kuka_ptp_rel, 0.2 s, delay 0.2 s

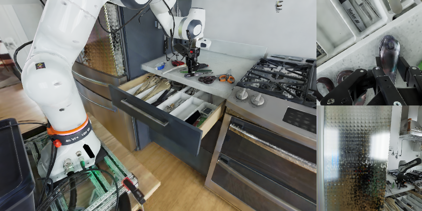R joints -14 36 16 -92 -10 130 31, 706 3 26, 4 2 -100, 45 89 4, 31. Camera -57 -517 426, 55 60 -58, 73 -69 -2

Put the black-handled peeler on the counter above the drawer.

PTP_REL {A1 0.21, A2 0.10, A3 -0.11, A4 0.24, A5 -0.15, A6 -0.38, A7 0.25}
GRIP(0.0)
